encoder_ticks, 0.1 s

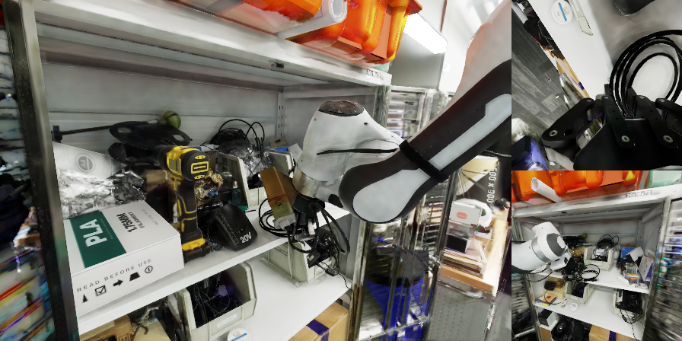R joints -14 9 23 -127 -41 158 146, 634 90 6, 46 -11 -88, 86 -20 47, 25. Camera 167 443 286, 87 -45 -21, -45 -89 3
1886,2149,2306,599,1579,3844,3708,25

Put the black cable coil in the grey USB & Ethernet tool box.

1884,2128,2309,579,1595,3841,3697,0
